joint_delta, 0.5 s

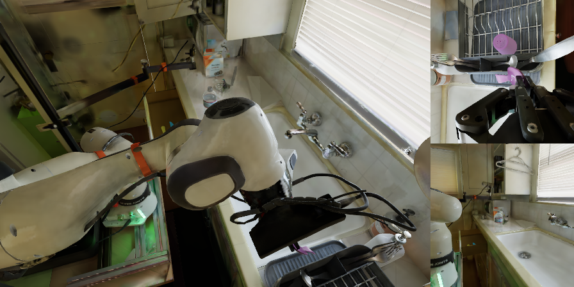R joints -139 70 122 -129 -75 103 -90, 380 -407 513, 35 -36 -87, -93 -5 -35, 4. Camera 179 -520 1008, 18 65 -74, 96 -27 0

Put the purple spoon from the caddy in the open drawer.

R480547436373452583536496
